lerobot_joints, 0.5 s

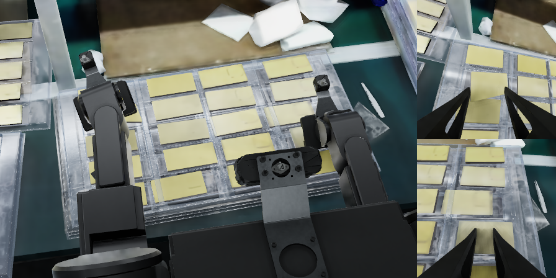R joints -18 5 2 -84 -6 1 62, 532 -213 31, 63 4 -77, 6 -100 0, 29. L joints 36 0 -1 67 7 13 -65, 620 206 75, 60 -2 -80, 18 -97 16, 62. Camera -355 150 1170, 62 -10 -78, -16 -99 0
{"right_j1.pos": -18.3, "right_j2.pos": 5.3, "right_j3.pos": 2.4, "right_j4.pos": -83.8, "right_j5.pos": -6.2, "right_j6.pos": 1.1, "right_j7.pos": 62.5, "right_grip.pos": 29, "left_j1.pos": 35.7, "left_j2.pos": 0.2, "left_j3.pos": -1.4, "left_j4.pos": 66.6, "left_j5.pos": 7.2, "left_j6.pos": 13.0, "left_j7.pos": -64.9, "left_grip.pos": 62}

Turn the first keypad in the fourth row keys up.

{"right_j1.pos": -16.9, "right_j2.pos": 5.4, "right_j3.pos": 2.6, "right_j4.pos": -82.1, "right_j5.pos": -6.1, "right_j6.pos": 1.1, "right_j7.pos": 63.2, "right_grip.pos": 30, "left_j1.pos": 32.6, "left_j2.pos": 4.3, "left_j3.pos": -3.9, "left_j4.pos": 68.2, "left_j5.pos": 4.1, "left_j6.pos": 27.7, "left_j7.pos": -61.9, "left_grip.pos": 61}
